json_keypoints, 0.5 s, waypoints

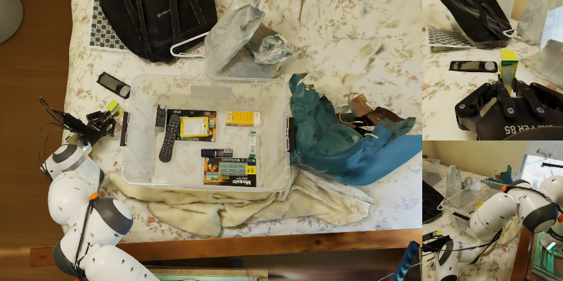R 689 326 51, 79 -51 -33, -53 -85 5, 21. Camera 251 -68 1423, 24 1 -97, 3 -100 0
{"arm": {"points": [593.5, 387.2, 90.3, 699.6, 343.1, 50.2, 678.0, 308.5, 52.1]}}

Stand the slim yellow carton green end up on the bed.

{"arm": {"points": [600.6, 388.8, 81.9, 704.0, 336.6, 49.2, 693.5, 319.5, 49.2]}}
